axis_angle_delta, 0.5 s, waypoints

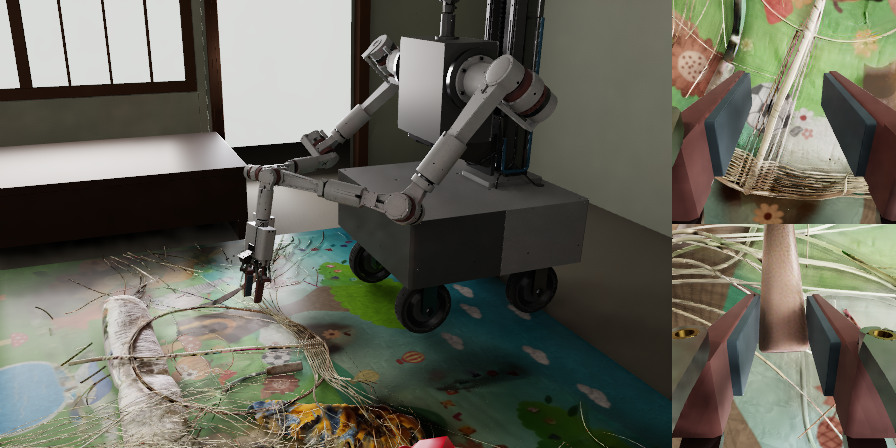R 524 -196 96, 13 12 -98, 22 -97 -9, 25. L 623 154 196, 18 8 -98, 35 -94 -1, 40. Camera 941 1682 960, -32 -88 -34, -94 34 0

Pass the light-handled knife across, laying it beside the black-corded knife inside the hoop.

right position: -0.3 4.7 9.0; rotation: 0.31 -0.80 0.51 12.5; gripper: 0.0
left position: -0.6 -5.4 6.1; rotation: -0.15 0.23 0.96 7.5; gripper: 4.2
